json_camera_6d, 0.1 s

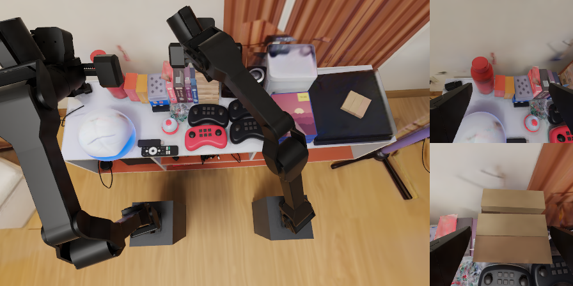R -25 -257 663, -1 -41 91, 100 0 1, 86. L -286 -181 522, -1 -55 84, 100 -2 0, 85. Camera 810, -1 -31 -95
{"right": {"position": [-0.025, -0.257, 0.663], "rotation": [-0.002, -0.911, -0.412, 1.000, -0.005, 0.006], "gripper": 0.086}, "left": {"position": [-0.286, -0.181, 0.522], "rotation": [-0.021, -0.836, -0.548, 1.000, -0.022, -0.005], "gripper": 0.085}}

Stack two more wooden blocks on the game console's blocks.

{"right": {"position": [-0.024, -0.257, 0.662], "rotation": [-0.002, -0.911, -0.413, 1.000, -0.005, 0.006], "gripper": 0.045}, "left": {"position": [-0.286, -0.181, 0.522], "rotation": [-0.021, -0.837, -0.547, 1.000, -0.022, -0.004], "gripper": 0.085}}
